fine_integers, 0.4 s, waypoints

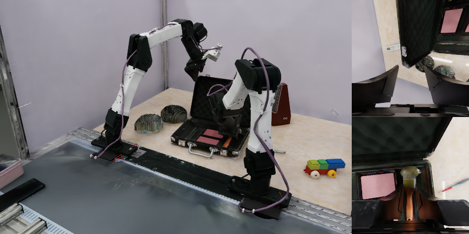R 314 -102 31, 80 -8 -60, -4 -100 9, 34. L 432 123 245, 30 -39 -87, -95 -8 -30, 75. Camera -836 -459 670, 79 44 -42, 49 -87 0
31426,-10174,3069,27295,89,13590,3363,43155,12315,24540,21172,-20884,7789,7509

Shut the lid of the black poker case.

31406,-10252,4868,27412,-97,13940,0,43157,12314,24547,21171,-20884,7792,7532
